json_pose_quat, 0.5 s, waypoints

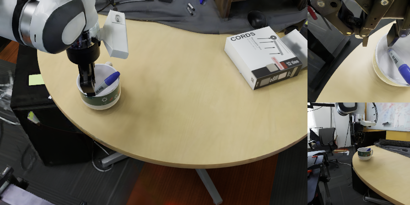R 479 12 133, -2 0 -100, 87 50 -1, 38. Camera 31 -356 814, 55 24 -80, 40 -92 0
{"arm": {"position": [0.479, 0.012, 0.133], "rotation": [0.008, -0.501, -0.866, 0.002], "gripper": 0.038}}

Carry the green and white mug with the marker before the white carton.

{"arm": {"position": [0.489, 0.002, 0.069], "rotation": [0.003, -0.500, -0.866, 0.000]}}
